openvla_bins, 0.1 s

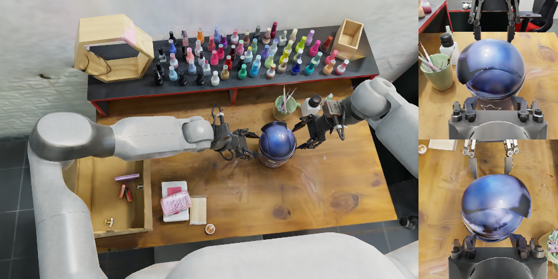R 297 0 977, -37 35 86, -13 -94 33, 62. L 175 23 991, 76 10 64, 15 93 -33, 63. Camera 1070, 0 -34 -94

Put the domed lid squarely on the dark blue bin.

129 129 130 128 128 128 178 129 129 130 128 128 128 178
